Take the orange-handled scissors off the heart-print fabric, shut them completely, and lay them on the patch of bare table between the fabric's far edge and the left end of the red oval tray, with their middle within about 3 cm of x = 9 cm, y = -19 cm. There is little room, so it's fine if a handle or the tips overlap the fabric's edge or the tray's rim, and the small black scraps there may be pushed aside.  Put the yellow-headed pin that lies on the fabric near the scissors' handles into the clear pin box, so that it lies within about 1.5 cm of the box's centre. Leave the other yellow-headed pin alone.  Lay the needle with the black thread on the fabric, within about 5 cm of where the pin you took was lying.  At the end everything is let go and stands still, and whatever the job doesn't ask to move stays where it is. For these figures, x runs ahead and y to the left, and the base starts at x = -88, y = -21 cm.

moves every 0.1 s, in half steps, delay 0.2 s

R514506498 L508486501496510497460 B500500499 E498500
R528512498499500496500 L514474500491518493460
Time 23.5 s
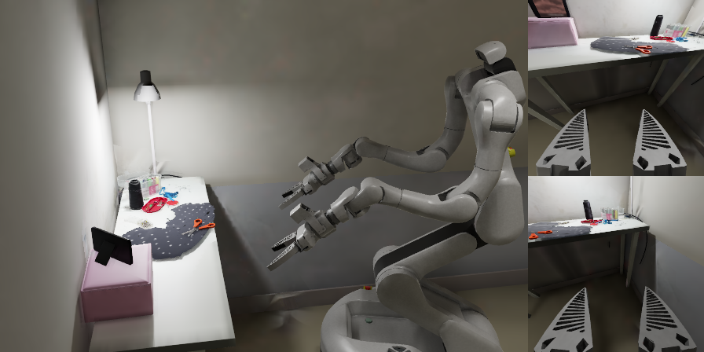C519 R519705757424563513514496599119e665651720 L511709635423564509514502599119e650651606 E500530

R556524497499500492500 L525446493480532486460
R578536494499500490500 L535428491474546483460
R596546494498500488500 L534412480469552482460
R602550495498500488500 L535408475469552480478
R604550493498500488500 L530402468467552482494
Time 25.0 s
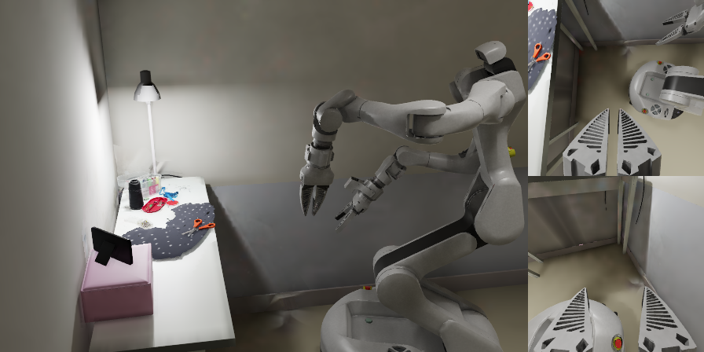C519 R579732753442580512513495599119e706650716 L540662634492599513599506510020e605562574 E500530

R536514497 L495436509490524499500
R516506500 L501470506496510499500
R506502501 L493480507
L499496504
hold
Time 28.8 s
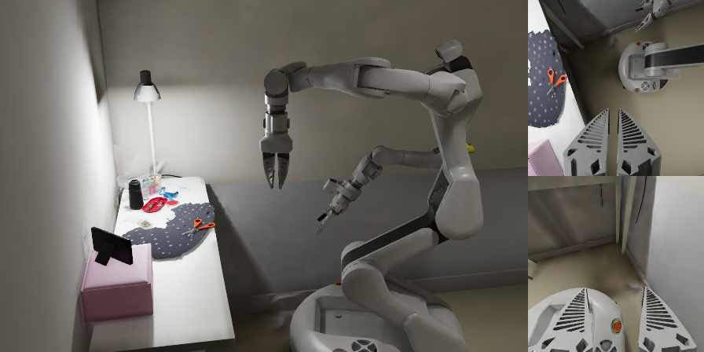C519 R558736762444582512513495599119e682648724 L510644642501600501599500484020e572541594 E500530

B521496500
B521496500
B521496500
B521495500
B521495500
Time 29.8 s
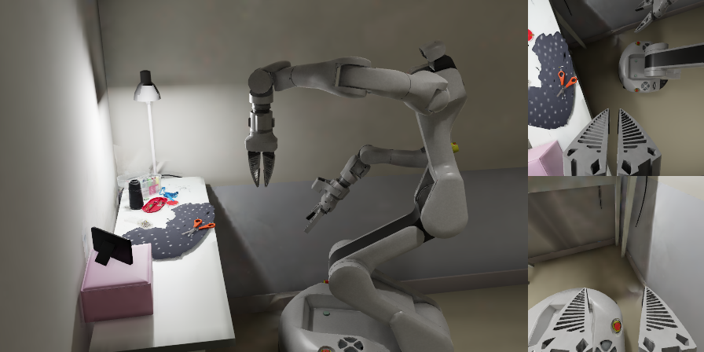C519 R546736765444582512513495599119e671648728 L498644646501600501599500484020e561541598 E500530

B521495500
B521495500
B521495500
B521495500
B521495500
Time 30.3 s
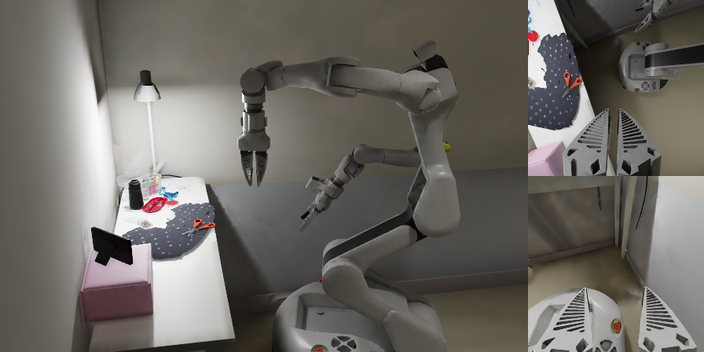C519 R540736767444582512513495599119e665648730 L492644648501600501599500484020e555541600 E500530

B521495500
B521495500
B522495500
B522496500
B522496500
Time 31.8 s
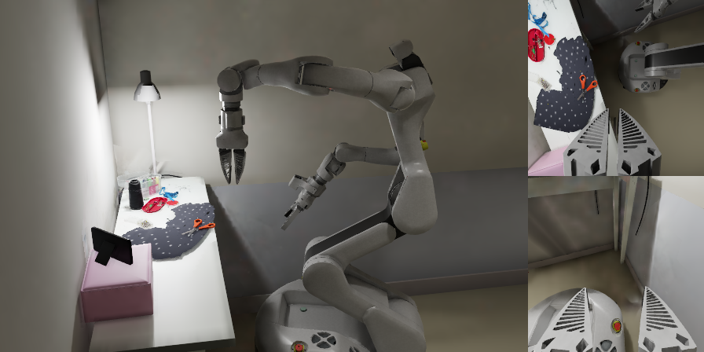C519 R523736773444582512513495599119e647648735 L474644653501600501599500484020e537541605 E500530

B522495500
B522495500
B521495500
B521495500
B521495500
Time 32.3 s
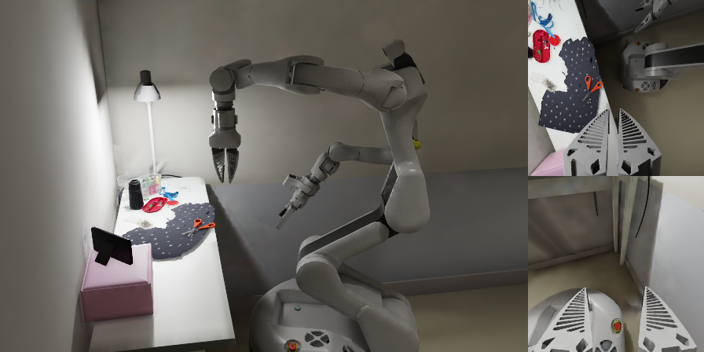C519 R517736775444582512513495599119e641648737 L468644655501600501599500484020e531541607 E500530

B521496500
B521496500
B521496500
B521495500
B522495500
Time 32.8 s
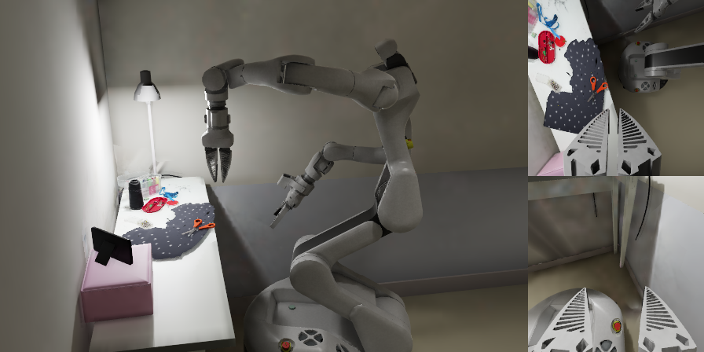C519 R511736776444582512513495599119e635648739 L462644657501600501599500484020e525541609 E500530

B522495500
B522495500
B522495500
B521495500
B521495500
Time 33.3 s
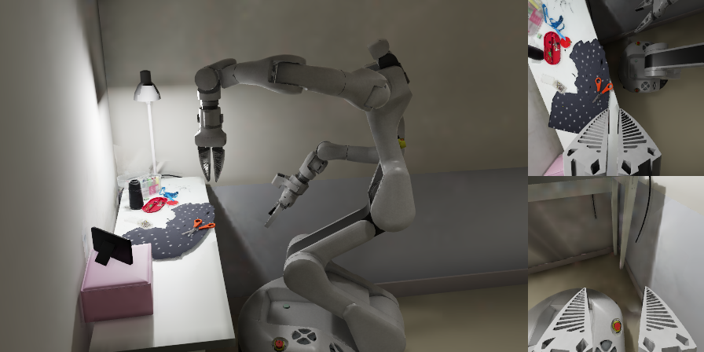C519 R505736778444582512513495599119e629648741 L456644659501600501599500484020e519541611 E500530

B521495500
B521495500
B521495500
B521495500
B521495500
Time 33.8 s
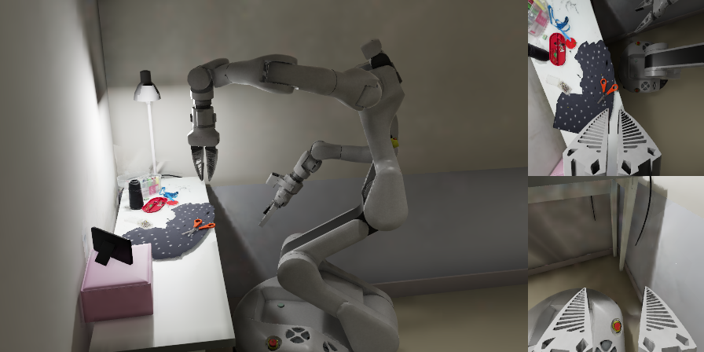C519 R499736780444582512513495599119e623648743 L450644661501600501599500484020e513541613 E500530

B521495500
B522495500
B522496500
B522496500
B521496500
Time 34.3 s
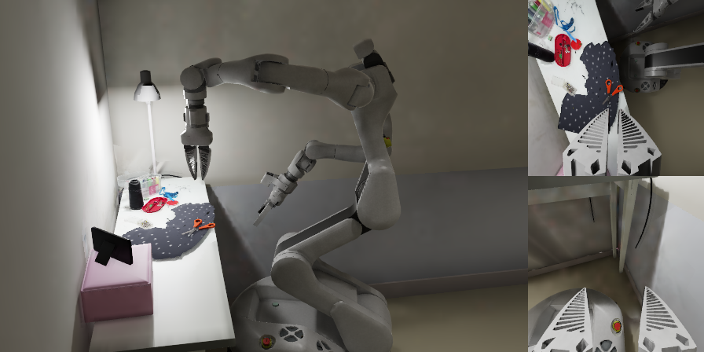C519 R493736782444582512513495599119e617648744 L444644663501600501599500484020e507541614 E500530

B521495500
B521495500
B521495500
B521495500
B522495500
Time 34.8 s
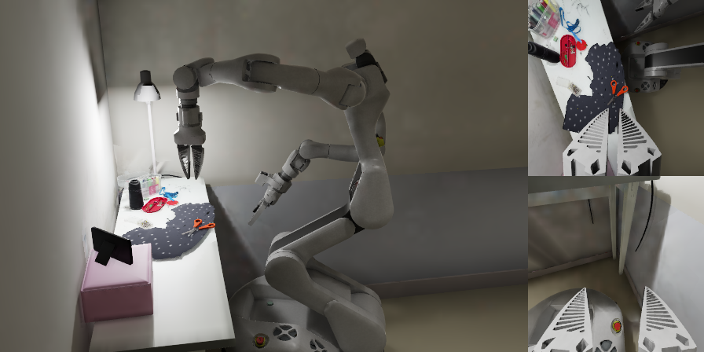C519 R487736784444582512513495599119e611648746 L439644664501600501599500484020e501541616 E500530

B522495500
B522495500
B521495500
B521495500
B521495500
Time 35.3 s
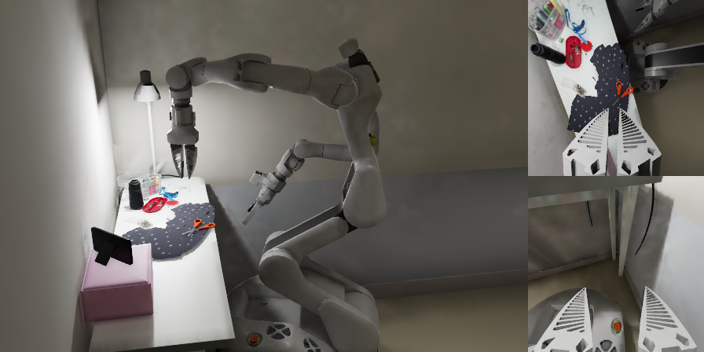C519 R481736785444582512513495599119e605648748 L432644666501600501599500484020e495541618 E500530

B521495500
B521495500
B521495500
B521495500
B522495500
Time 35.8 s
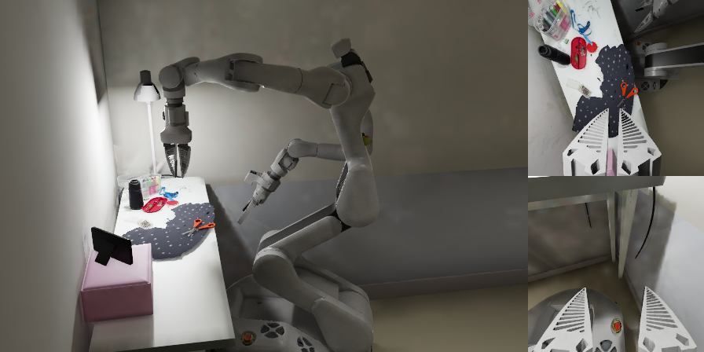C519 R475736787444582512513495599119e599648750 L427644668501600501599500484020e489541620 E500530

B522496500
B522496500
B522496500
B521495500
B521495500
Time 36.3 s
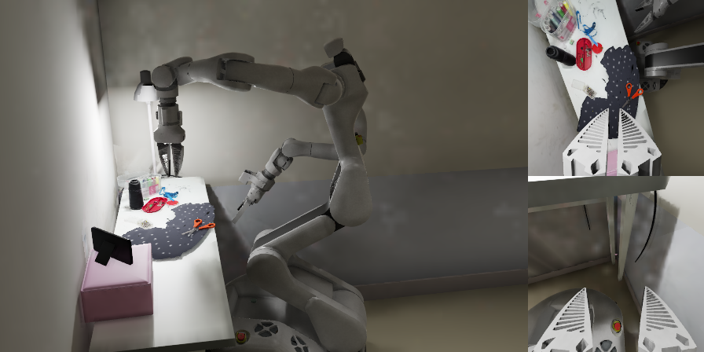C519 R469736789444582512513495599119e593648752 L421644670501600501599500484020e483541622 E500530

B521495500
B521495500
B521495500
B521495500
B521495500
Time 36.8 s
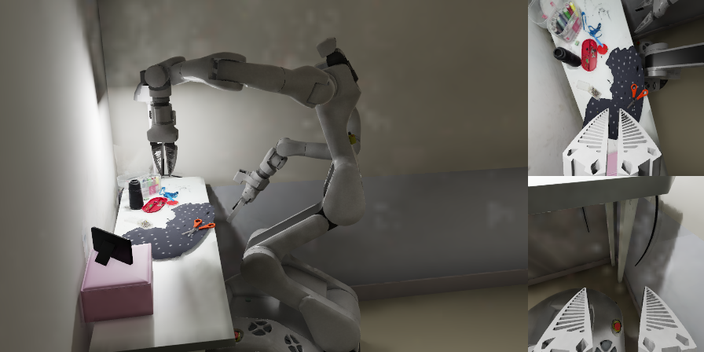C519 R463736791444582512513495599119e588648754 L415644672501600501599500484020e477541624 E500530

B521495500
B522495500
B522495500
B522495500
B522495500
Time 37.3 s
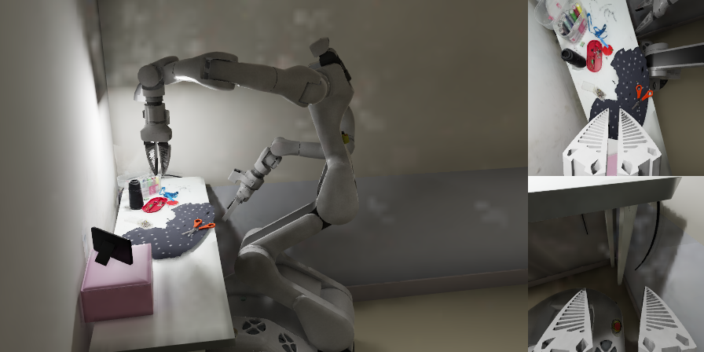C519 R457736793444582512513495599119e582648755 L409644673501600501599500484020e472541625 E500530

B516496500
B511497500
B507498500
hold
hold
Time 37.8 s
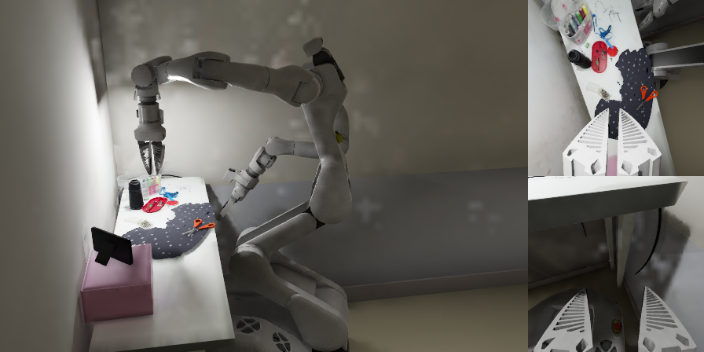C519 R452736794444582512513495599119e577648757 L404644675501600501599500484020e467541627 E500530

hold
hold
hold
L512510498500504500540
L524522499500508500540
L548546498500514500540
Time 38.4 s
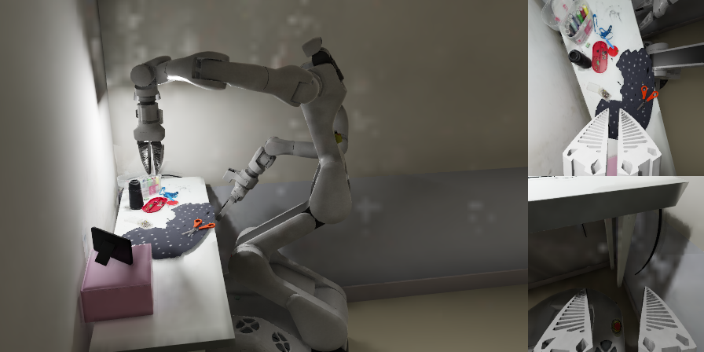C519 R452736794444582512513495599119e576648757 L404644675501600501599500483029e466541626 E500530

L564564496500520500540e519500471
L578574494500522500537e519500471
L575562504502524502520
L581568504502524500507
L581574500500524500500
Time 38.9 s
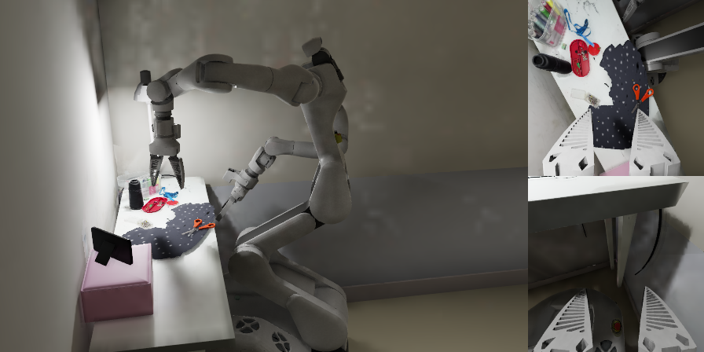C519 R452736794444582512513495599119e576648757 L417658675500600501595500468099e469542621 E500530

L585578499500524500500
L585576499502524500500
L575566501502520498500
L565558502500518498500e496520497
L547542502500514500500
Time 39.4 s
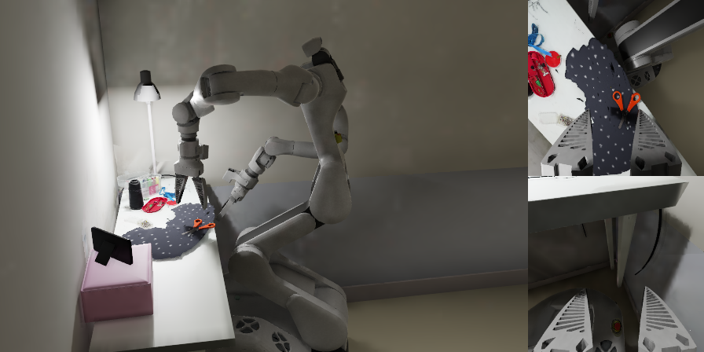C519 R452736794444582512513495599119e576648757 L436676675500600501586501449102e471549615 E500530

L531526502500510500500
L514514502
L508506501
hold
hold
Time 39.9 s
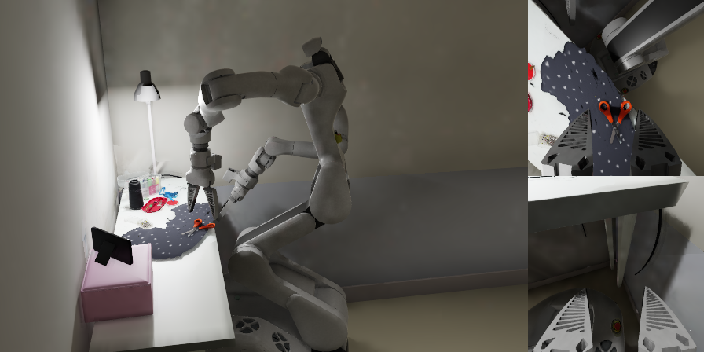C519 R452736794444582512513495599119e576648757 L445683675500600501582500442102e470552614 E500530

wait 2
L500518498500498500500
L499532496500496500500
L499540494
L499540496
L499528496
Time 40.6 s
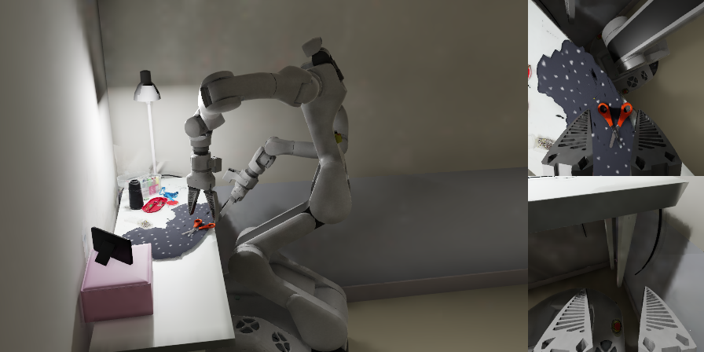C519 R452736794444582512513495599119e576648757 L445687675500600501582501443102e469554615 E500530

L502518498
L500508498500498500460
L500502498500498500460
L498500498500498500460
L500500498500498500485
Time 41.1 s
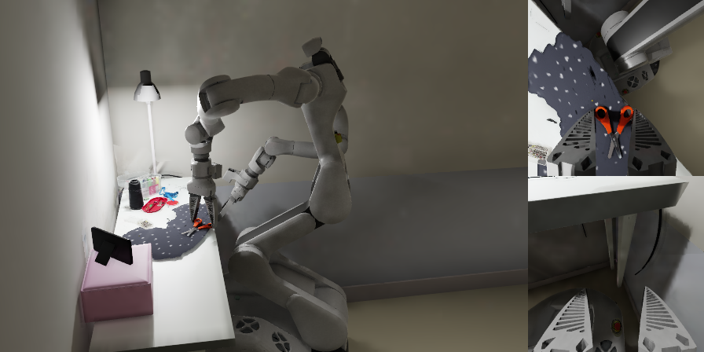C519 R452736794444582512513495599119e576648757 L445692675500600501582500443072e467557616 E500530

L500500498500500500491
L498500498500500500492
L500500498500500500492
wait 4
L500484500
L500470500
L480460521500504500490
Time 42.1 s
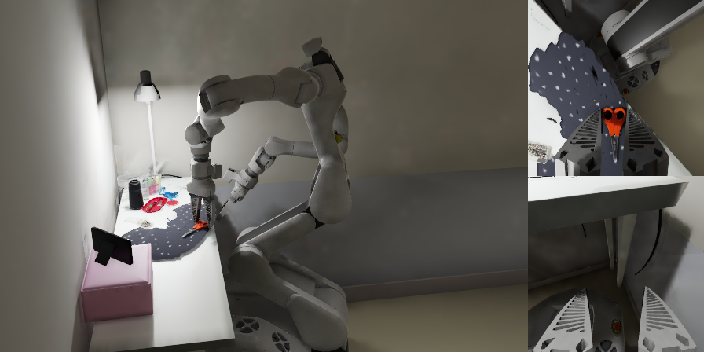C519 R452736794444582512513495599119e576648757 L445692675500600501583500444053e467557616 E500530

L465456539500508500490
L441476560500514500490
L429494576500518500490
L432506581500520498490
L434510583500520498490
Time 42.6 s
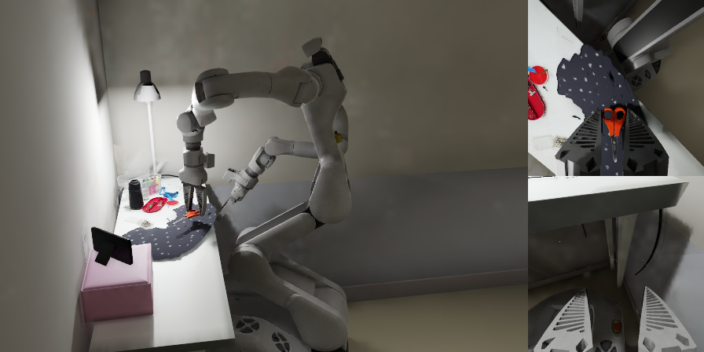C519 R452736794444582512513495599119e576648757 L435684683500600501579501438053e464553623 E500530

L434510583500518498490
L434508583500520498490
L443508574500518498490
L450506563500516500490
L467506544500510500490
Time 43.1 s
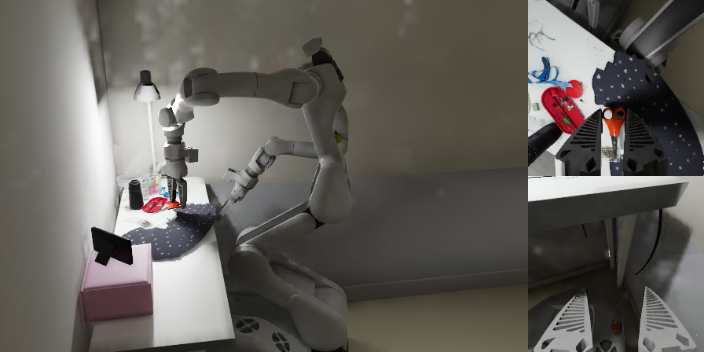C519 R452736794444582512513495599119e576648757 L416685703500600501568500427053e455556643 E500530

L480504533500506500490
L492502519
L499502510e500494516
L503502506e501494510
L499496508
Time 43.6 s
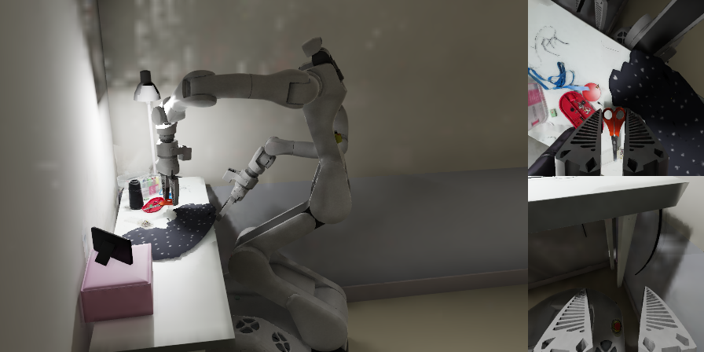C519 R452736794444582512513495599119e576648757 L409686710500600500563500423053e453558653 E500530

L499496508
L501496508
L502498504
hold
hold
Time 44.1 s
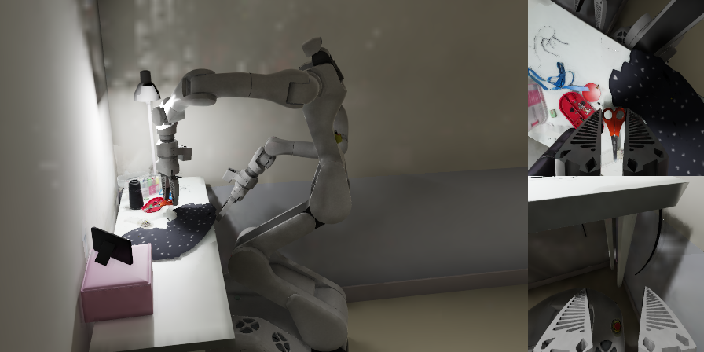C519 R452736794444582512513495599119e576648757 L409686711500600501563500422053e453558654 E500530

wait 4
L500512500
L500524500
L502528498
L500526498
L498520496
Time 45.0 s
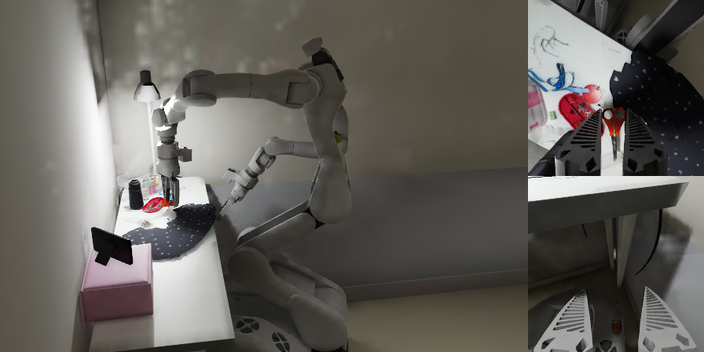C519 R452736794444582512513495599119e576648757 L410688712501600501563501423053e453559654 E500530

L498518496e500500514
L498510496500502500514e500496514
L496498501500502500512
L496498499500500500509
hold
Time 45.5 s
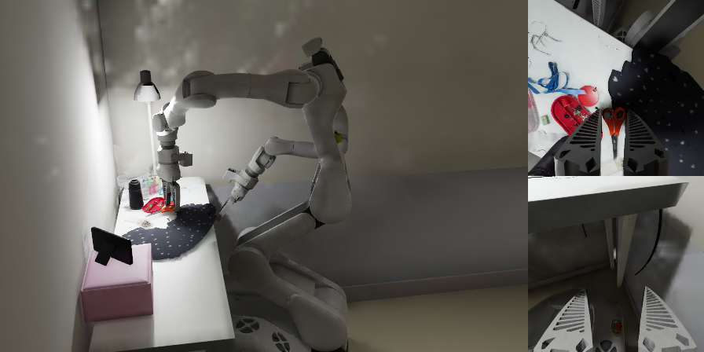C519 R452736794444582512513495599119e576648757 L410692712501600501563500422059e453560656 E500530

hold
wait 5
L500486500
L500470500
L516460486500510500460
L533456472500520502460
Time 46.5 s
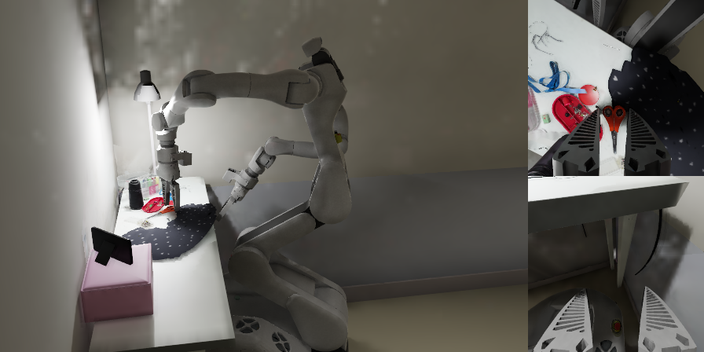C519 R452736794444582512513495599119e576648757 L410690711501600501563500422063e453559655 E500530

L556474447500532502467
L570490435500542502493
L578498432502544500500
L576496436502544502500
L564496447502536502500
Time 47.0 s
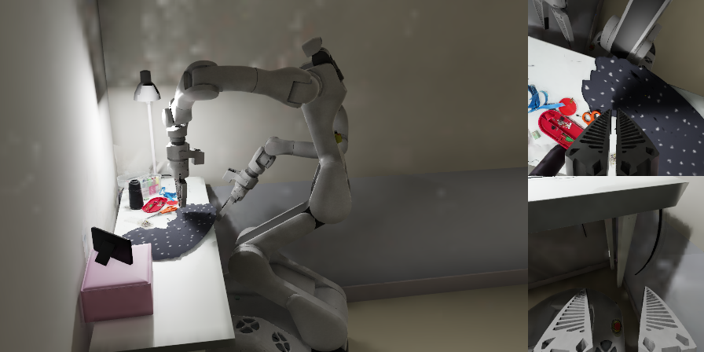C519 R452736794444582512513495599119e576648757 L423686700502600500541499409011e457551643 E500530

L551494461502530502500
L533496474502520502500
L522496483502514502500
L507496493502508502500
L500496500
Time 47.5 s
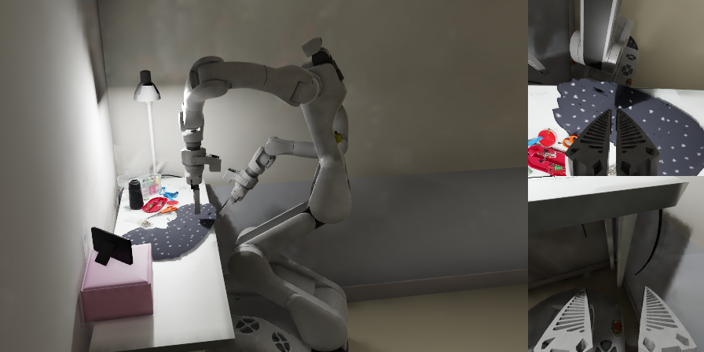C519 R452736794444582512513495599119e576648757 L437686688502600500516499401011e462547631 E500530

L496498502
L496498502
L496498502
L496498502
hold
hold
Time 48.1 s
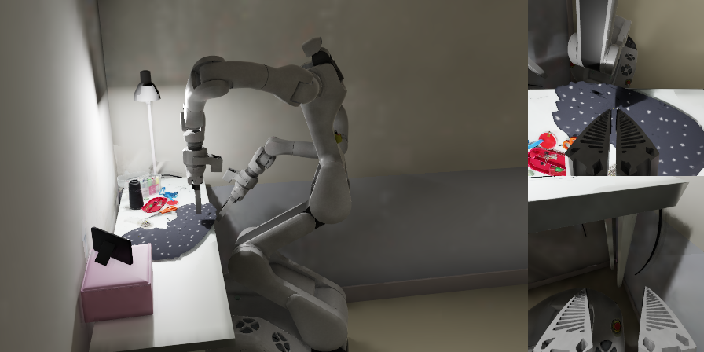C519 R452736794444582512513495599119e576648757 L438686688502600500513500401011e463546629 E500530

hold
L506514503
L515526504
L520530501
L518528502
L510520501
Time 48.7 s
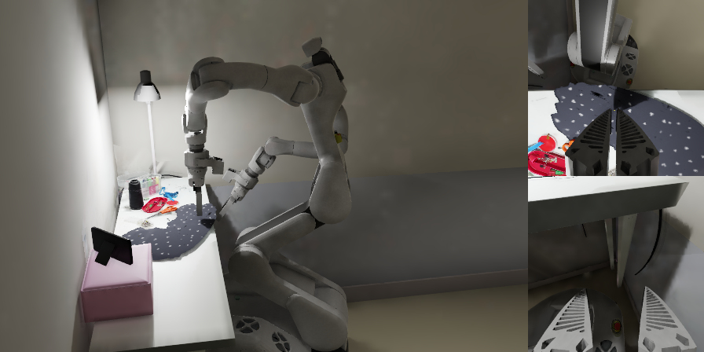C519 R452736794444582512513495599119e576648757 L439688688501600501513501401011e462547629 E500530

L506516501
L502512500
L500510498
L500508498
L500508498
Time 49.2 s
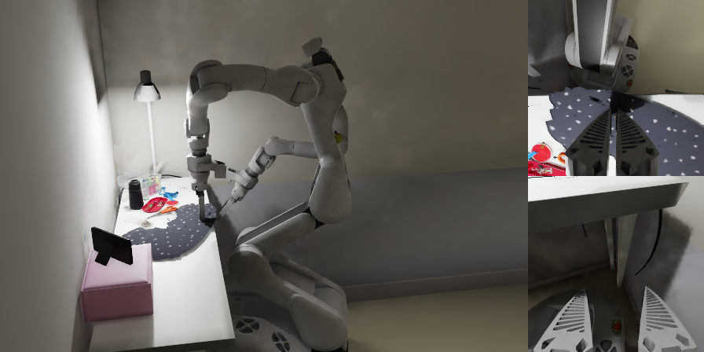C519 R452736794444582512513495599119e576648757 L441692689501600501513501401011e461550631 E500530

L500506498
L500506498
L500504498
L500504498
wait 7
L500502498498498500495
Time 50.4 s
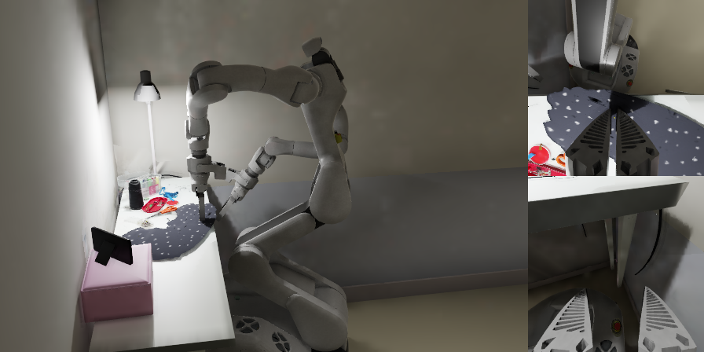C519 R452736794444582512513495599119e576648757 L441693689501600501513501401011e460550631 E500530

L500502498498498500495
L502502500500500498495
hold
L504500501
L506500501
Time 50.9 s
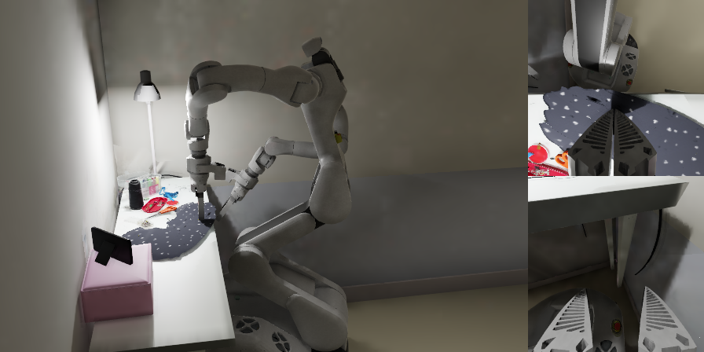C519 R452736794444582512513495599119e576648757 L441693689501600500513500401000e460550631 E500530

L506500501
L506490501
L506482501
L500462500
L494446501
L455458492500476500500
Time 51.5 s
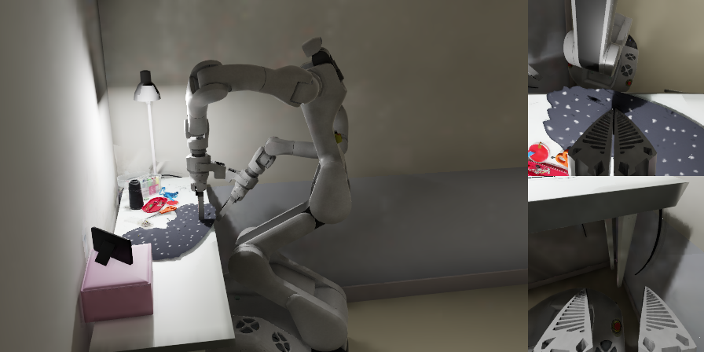C519 R452736794444582512513495599119e576648757 L441691688501600500513500401000e461550631 E500530

L421478484500456500500
L398492475500448502500
L400500472500448500500
L400502472500446500500
L402504474500448500500
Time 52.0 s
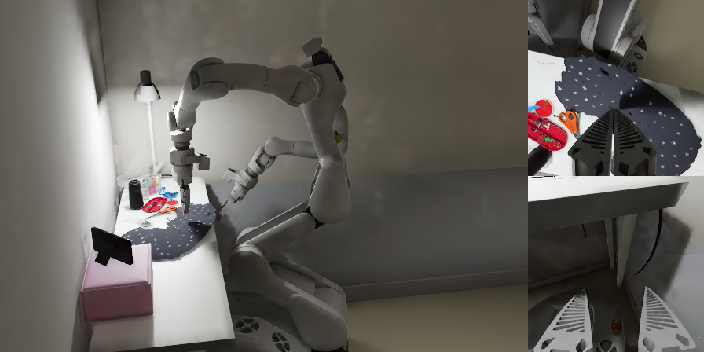C519 R452736794444582512513495599119e576648757 L424685684501600500541500409000e462548630 E500530

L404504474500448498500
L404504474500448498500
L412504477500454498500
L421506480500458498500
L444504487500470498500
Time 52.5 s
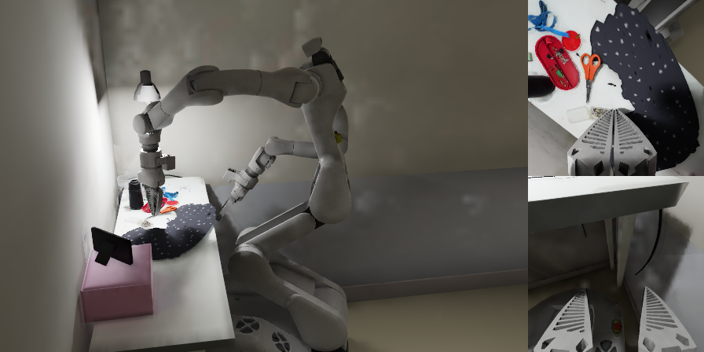C519 R452736794444582512513495599119e576648757 L399684677500600501578500437000e458554636 E500530

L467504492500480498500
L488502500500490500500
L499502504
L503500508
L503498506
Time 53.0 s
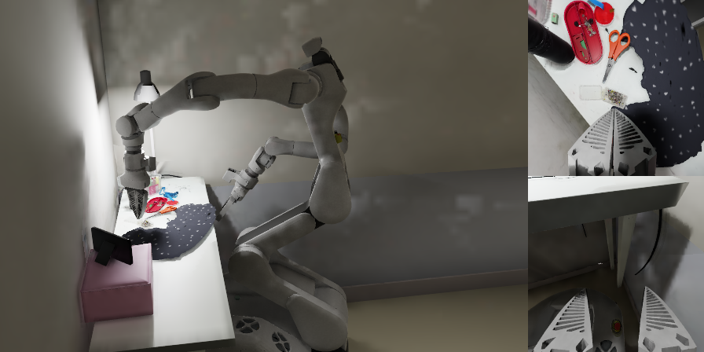C519 R452736794444582512513495599119e576648757 L388685673500600500589500454000e455559642 E500530

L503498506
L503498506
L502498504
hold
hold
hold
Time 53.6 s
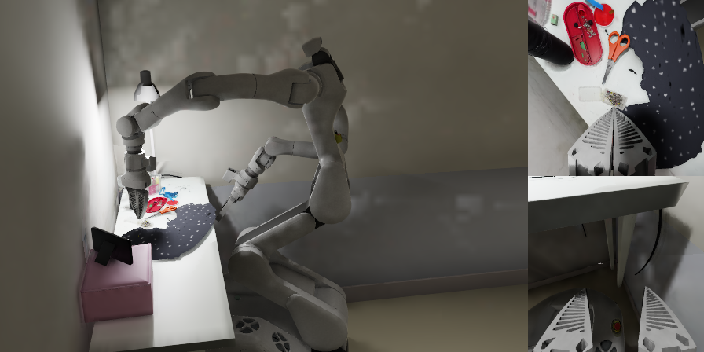C519 R452736794444582512513495599119e576648757 L388685673500600500589500454000e455559642 E500530

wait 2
L512500515500494500512
L524500527500488500512
L545500553500478500510
L563502571500468500500
L577502583500464500500
L584504586498462500500
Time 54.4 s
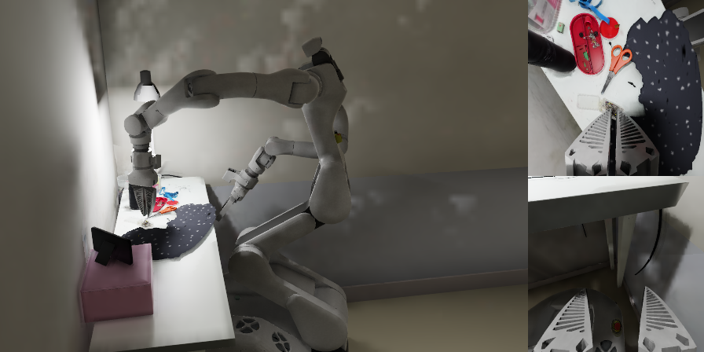C519 R452736794444582512513495599119e576648757 L395685681500600502594500466011e455557643 E500530

L588508586498462498500
L591512583498462496500
L593514581496462497500
L597518580496462497500
L601524578496462497500
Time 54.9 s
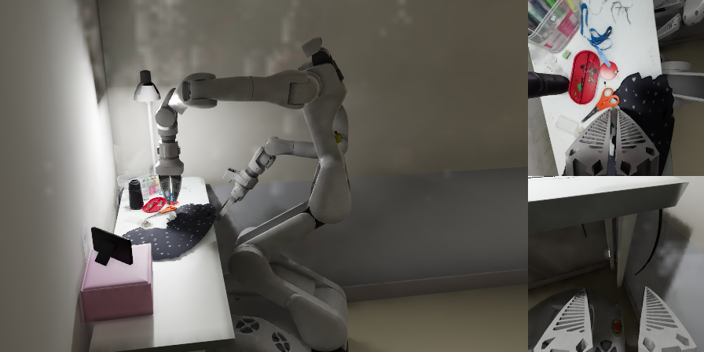C519 R452736794444582512513495599119e576648757 L415684705499600503600501502011e453559649 E500530

L588510592498458500500
L585502598498456502500e503488586
L589500598496456501500e508474594
L567494586496460502500e511466585
L547490569497466504500e513466571
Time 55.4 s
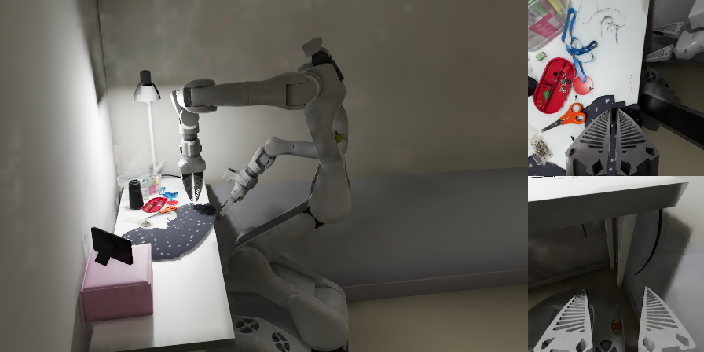C519 R452736794444582512513495599119e576648757 L434688720502600502597498526011e452565660 E500530

L517492540497478506500e510476543
L490494519501494506500
L495500505
L496500502
L494500503
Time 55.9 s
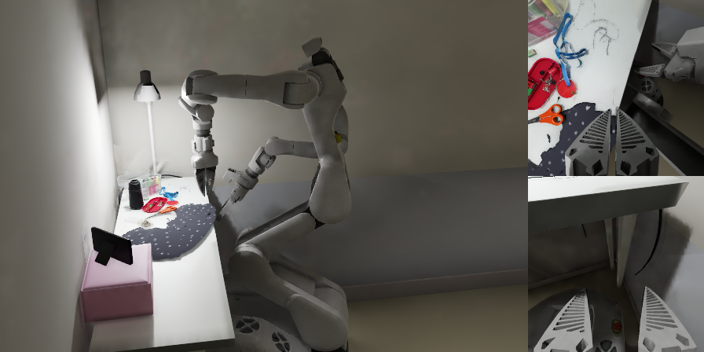C519 R452736794444582512513495599119e576648757 L443686730500600501591499542011e454560670 E500530

L497500504
L496500502
L496500502
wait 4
L494512513500502500500
L489524524500504500500
L495532523498506498500
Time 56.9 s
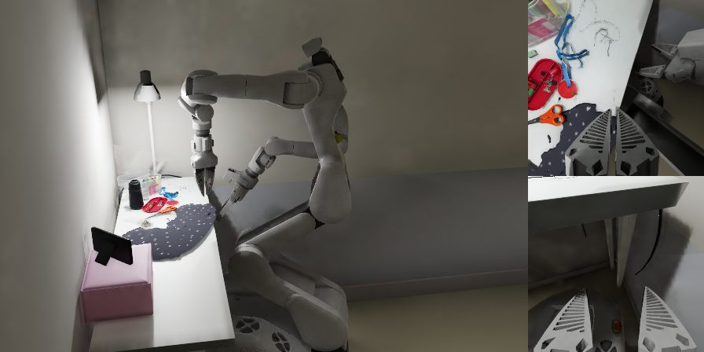C519 R452736794444582512513495599119e576648757 L442687731499600502591500542011e454560671 E500530

L495534523498506498500e510512549
L502526514e511500539
L499514508
L496508502
L500508498
